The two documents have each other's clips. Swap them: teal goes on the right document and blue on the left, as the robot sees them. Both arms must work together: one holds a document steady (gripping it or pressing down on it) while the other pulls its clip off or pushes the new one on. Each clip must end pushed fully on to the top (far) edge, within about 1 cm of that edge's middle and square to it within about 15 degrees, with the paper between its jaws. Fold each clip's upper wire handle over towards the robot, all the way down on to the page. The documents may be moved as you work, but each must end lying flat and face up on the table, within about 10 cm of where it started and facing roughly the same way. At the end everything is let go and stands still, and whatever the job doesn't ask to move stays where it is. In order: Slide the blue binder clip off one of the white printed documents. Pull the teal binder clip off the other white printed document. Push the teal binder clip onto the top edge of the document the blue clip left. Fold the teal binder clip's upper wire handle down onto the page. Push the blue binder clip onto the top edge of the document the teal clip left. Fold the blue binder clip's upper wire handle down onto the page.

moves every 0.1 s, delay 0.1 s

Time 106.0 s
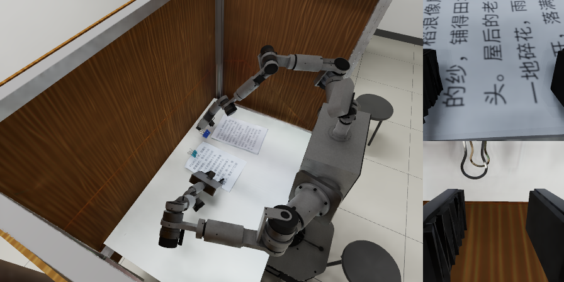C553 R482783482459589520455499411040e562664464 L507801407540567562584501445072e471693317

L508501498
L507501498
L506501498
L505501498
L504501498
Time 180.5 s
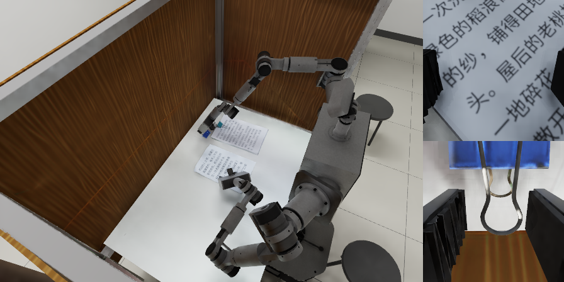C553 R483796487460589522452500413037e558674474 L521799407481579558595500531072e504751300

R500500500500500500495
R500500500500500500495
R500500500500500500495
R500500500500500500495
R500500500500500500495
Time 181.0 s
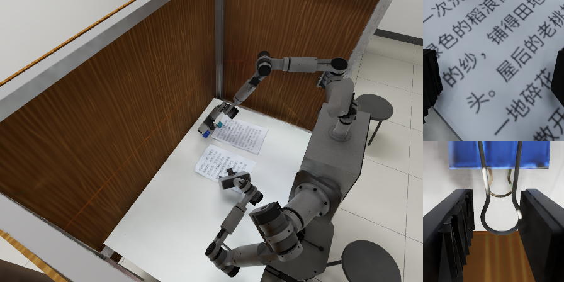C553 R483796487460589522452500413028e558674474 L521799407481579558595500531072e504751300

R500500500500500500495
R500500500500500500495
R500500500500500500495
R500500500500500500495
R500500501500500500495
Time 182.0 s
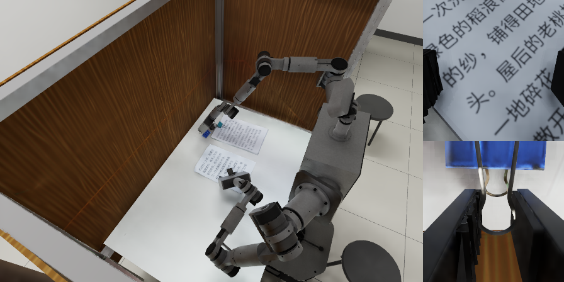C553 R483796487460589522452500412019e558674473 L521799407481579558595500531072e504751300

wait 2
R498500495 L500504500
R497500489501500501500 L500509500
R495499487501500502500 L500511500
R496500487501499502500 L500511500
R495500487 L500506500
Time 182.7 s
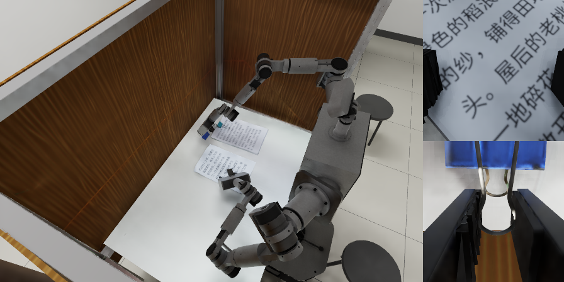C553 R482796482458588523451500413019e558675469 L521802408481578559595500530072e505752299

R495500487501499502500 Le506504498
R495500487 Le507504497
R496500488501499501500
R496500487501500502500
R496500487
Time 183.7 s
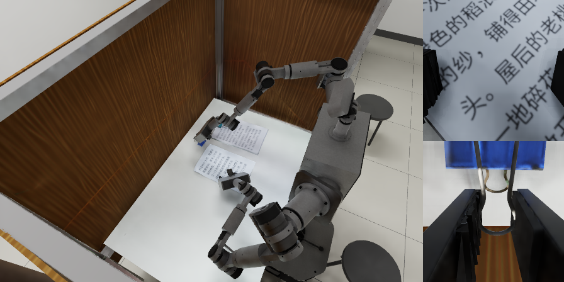C553 R477796469453585525453500412019e560679459 L521802408481578559595500530072e507753298

R496500487 Le507504498
R496500488501499501500e500505499
R496501487501499502500e499506500
R496501487
R496500488501500501500
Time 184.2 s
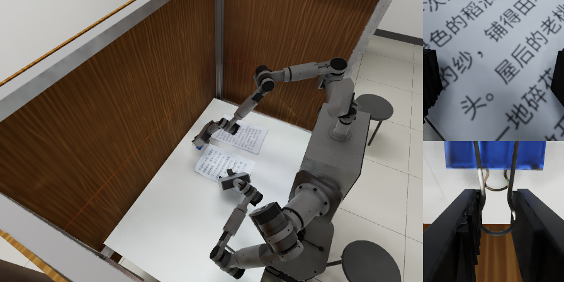C553 R474795463450583526454500411019e560682456 L521802408481578559595500530072e508754298

R495500487501500502500
R495500487
R496501487500499501500 Le506504498
R496501488500499502500 Le507504498
R498500492
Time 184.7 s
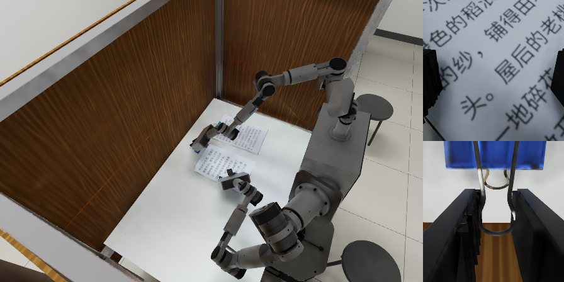C553 R472795456447581526455499411019e561686454 L521802408481578559595500530072e509755298

R498500493
R497500492501500501500e499506502
R498501492e499506503
R499501493
R498501493500499501500
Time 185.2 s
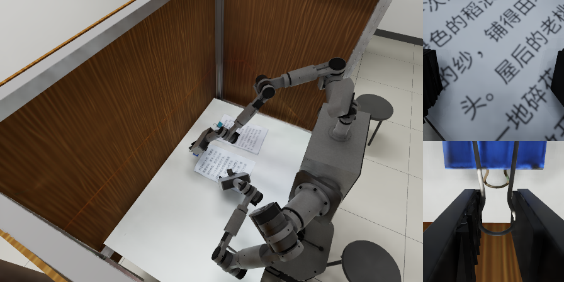C553 R471795452446580527455500411019e561688452 L521802408481578559595500530072e510755297

R498501493
R498500494501500501500 Le506503498
R498502496 Le507504498
R499504497
R500505498
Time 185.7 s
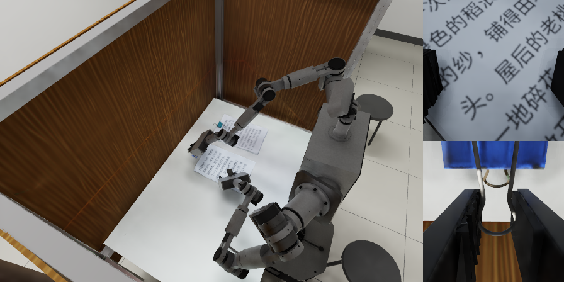C553 R469796450444578527456500410019e562691451 L521802408481578559595500530072e511756297

R500505498e498506506
R500504498e498505507
R501505498
R501503499
R501503500
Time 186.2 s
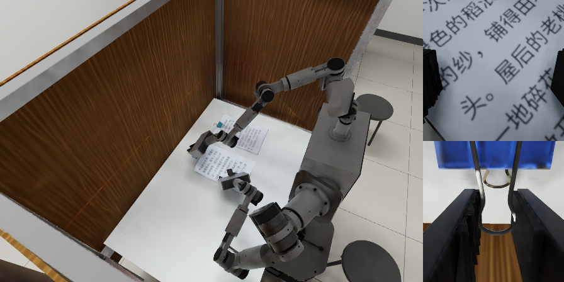C553 R468797449444578527456500410020e561694452 L521802408481578559595500530072e512756297

R500503500 Le506503498
R501503500 Le507504498
R501503500
R501503500
R501504500e498504506
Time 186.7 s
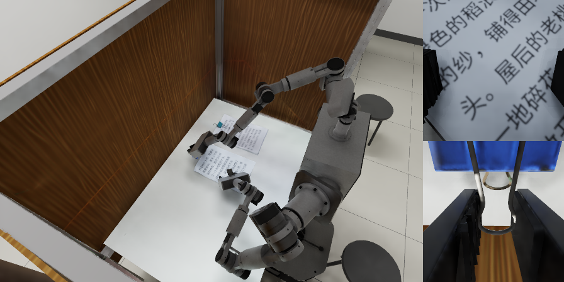C553 R468798449444578527456500410020e562695453 L521802408481578559595500530072e513757297

R501503501e498504507
R501504500
R500504500
R501504500
R501503500
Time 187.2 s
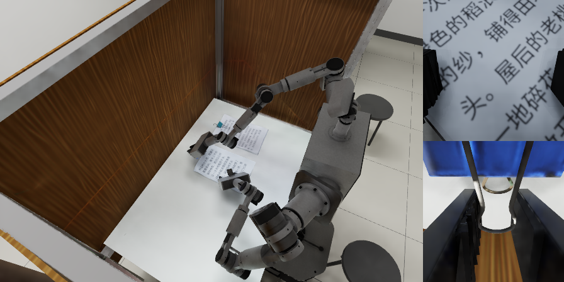C553 R468799449444578528456500410020e561696454 L521802408481578559595500530072e513757297

R501502500 Le507504498
Le507504498
hold
hold
hold
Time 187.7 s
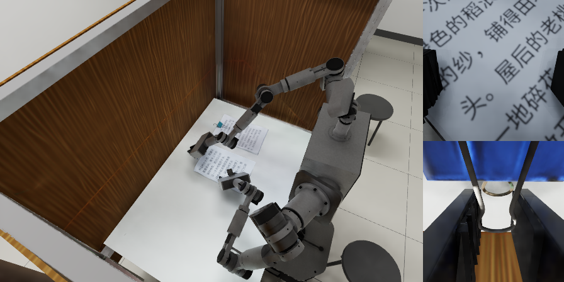C553 R469800449444578528456500410020e561697454 L521802408481578559595500530072e515758296

R500501500500500500490 L500501499
L500502499
R504500499500501500482
R508500498500501500481
R508500497500501500482
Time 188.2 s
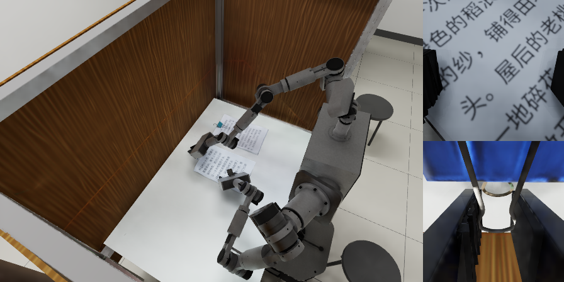C553 R470800449444578528455500411019e561696454 L521802408481578560595500530072e515758296

R507500497
R506500497e498496505
R505500497e497496507
R505501497 Le508503499
R505500497 Le508504499
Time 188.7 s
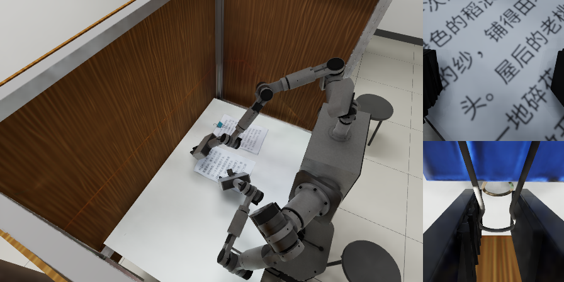C553 R473800447444578528454500411019e561694454 L521802408481578560595500530072e515758296

R505500498
R504500498
R503500498
R503500498
R503500498e498500507
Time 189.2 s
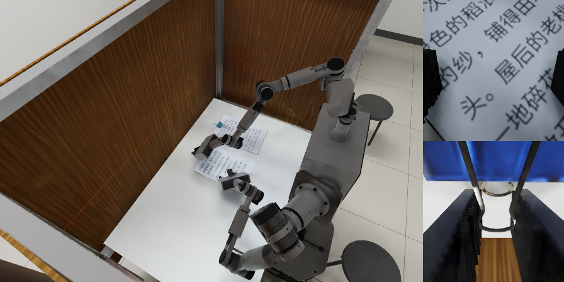C553 R475800446444578528454500411019e561692455 L521802408481578560595500530072e516758296

R502500499e497501509
R503501499
R503501499
R502500499 Le507503499
R502500499 Le508503499
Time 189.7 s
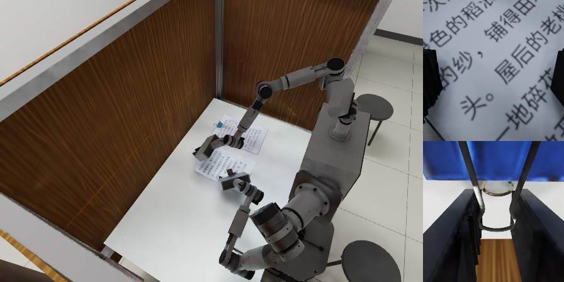C553 R476800445444578528455500411019e560692456 L521802408481578560595500530072e517758296

R503501499
R502500499
R502500499e498502507
R502500498e498502508
R503501498
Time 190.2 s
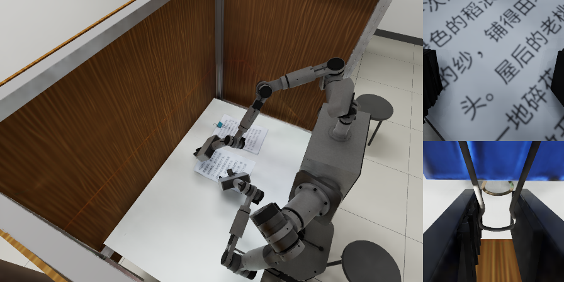C553 R477800445444578528455500411019e560692457 L521802408481578560595500530072e518759295

R502500499
R502500499
hold
hold
hold
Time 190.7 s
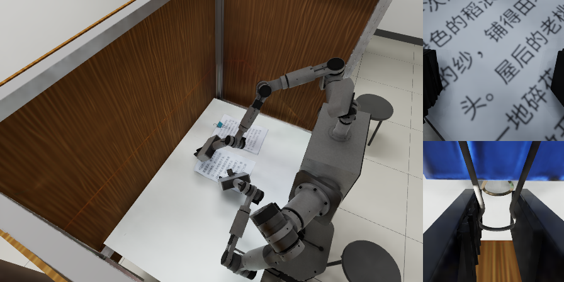C553 R478800445444578528455500411019e560692458 L521802408481578560595500530072e518759295

hold
R500501500500500500519
R500500500500500500519
R501500500500500500508
hold
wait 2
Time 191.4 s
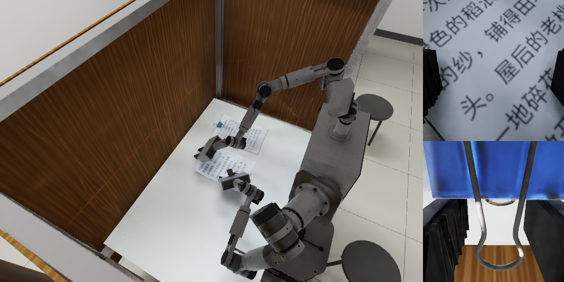C553 R479801444445579528455500411037e559692460 L521802408481578560595500530072e518759295

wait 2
R497499500494499497500
R495498501489498495500
R494496504488498495500
R495497503489498495500
R496497502492500497500
R496498502493500497500
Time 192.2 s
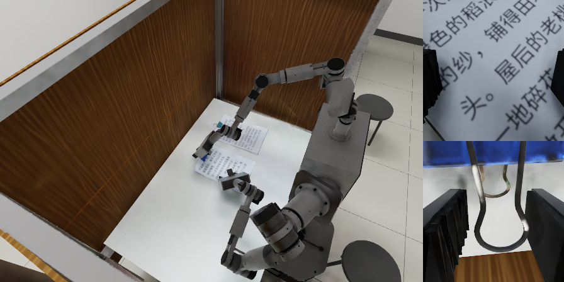C553 R476799445451587511457487411037e557688470 L521802408481578560595500530072e518759295

R496498501492499497500
R497498502492500497500
R498499501495499498500
R498499501495499498500
R498499501494499497500
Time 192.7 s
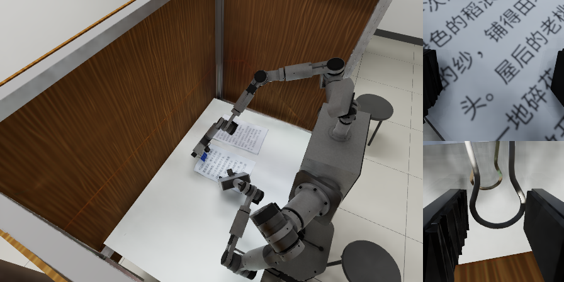C553 R475799444456590499459479411037e557688476 L521802408481578560595500530072e518759295

R497499501494500497500e500499504
R498499500495500498500e500498500
R498499502497500499500
R498495501494500498500
R496490500492499497500
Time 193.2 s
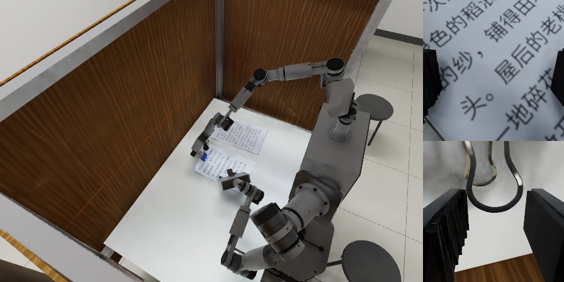C553 R474797444460591489459471413037e557688480 L521802408481578560595500530072e518759295

R497494501495500498500e500498503
Re500496495
hold
hold
hold
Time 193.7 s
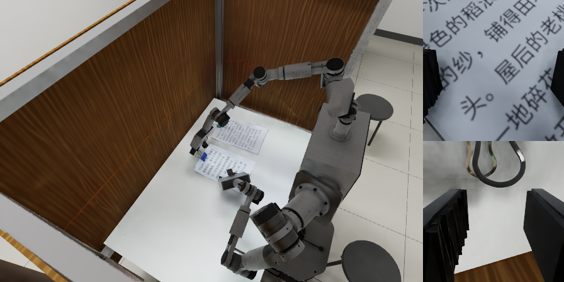C553 R474796445462591486458469415037e557689482 L521802408481578560595500530072e518759295

hold
hold
R500500500500500500470
R500500500500500500470
R501500500500500500492
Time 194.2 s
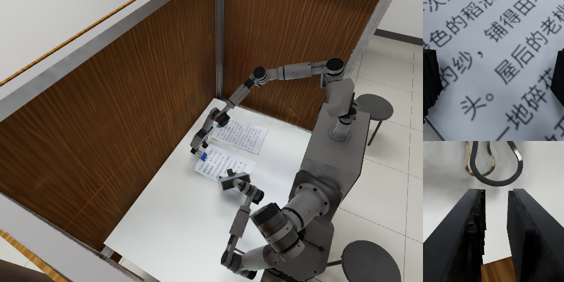C553 R474796445462591485458469415007e557688482 L521802408481578560595500530072e518759295

hold
hold
hold
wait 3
R503498497
R506497494
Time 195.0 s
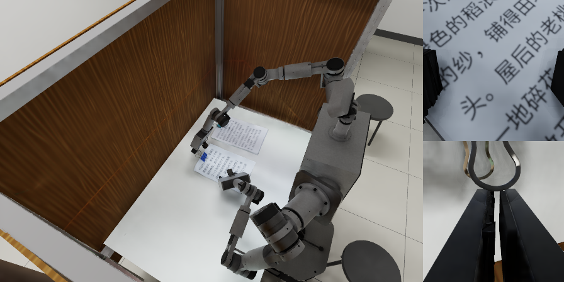C553 R475796444462591485458469415004e557687481 L521802408481578560595500530072e518759295

R507494494
R508491496e500481493
R509490497501499499500e501480490
R508490498503499498500
R508491496503500498500
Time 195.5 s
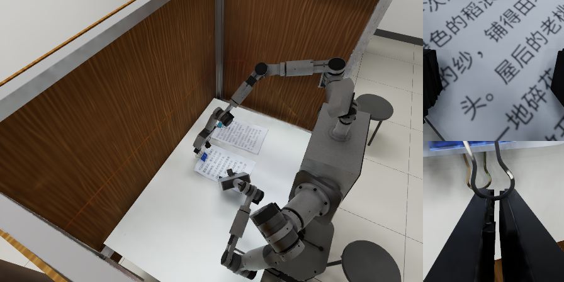C553 R479792442463592486458471414004e557680479 L521802408481578560595500530072e518759295

R510493495502500498500
R510494495503499498500
R510494495505499497500
R511495494505500497500
R511497493504500497500
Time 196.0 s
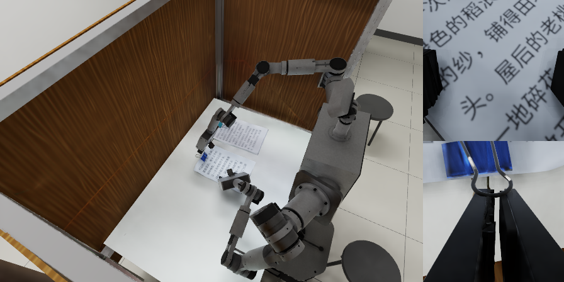C553 R484789440468594493457479412004e557675475 L521802408481578560595500530072e518759295

R511499494504499496500
R511500493504499496500
R512501493505500497500
R512502494505500497500
R510504494504499496500
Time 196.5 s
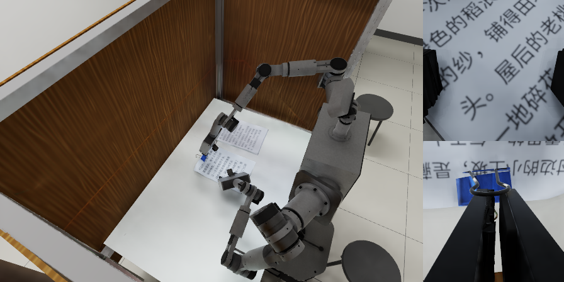C553 R491790437475597501456490411004e558675468 L521802408481578560595500530072e518759295

R510506494504499496500
R509509495503500497500
R507510496502500498500
R504506498
R504506498501500499500
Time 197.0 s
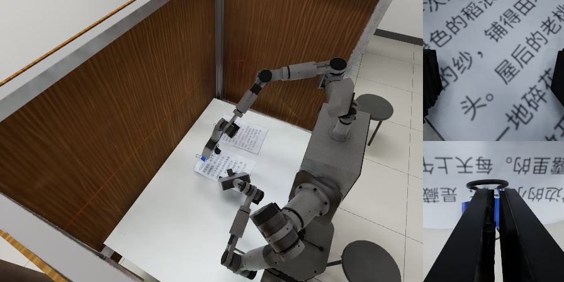C553 R495793435479598506456496410004e558678463 L521802408481578560595500530072e518759295

R504507498
R504507497
R503507498501500499500
R503507498
R504506498501500499500
